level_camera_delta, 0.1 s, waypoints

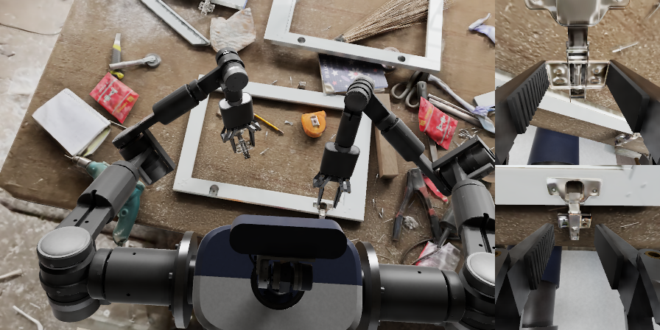R 229 1203 287, -10 83 -55, 99 0 -17, 39. L -15 1217 465, 11 94 -32, 94 1 34, 51. Camera 1296, 0 95 31, 100 0 0

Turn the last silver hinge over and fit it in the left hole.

R501502497499499499502 L500503499499501499460
